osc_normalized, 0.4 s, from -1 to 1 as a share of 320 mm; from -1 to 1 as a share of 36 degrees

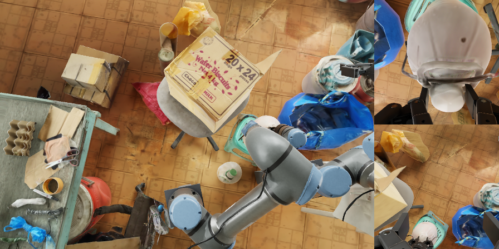R 371 -346 1246, 49 0 -87, -1 -100 0, 87. L 271 -245 650, 27 -5 -96, 10 99 -2, 46. Camera 148 244 2105, 16 -3 -99, -20 -98 0

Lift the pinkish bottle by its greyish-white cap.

[0.000, 0.000, 0.000, 0.000, 0.000, 0.000, -0.99, 0.000, 0.000, -0.005, 0.002, -0.010, -0.007, 0.86]
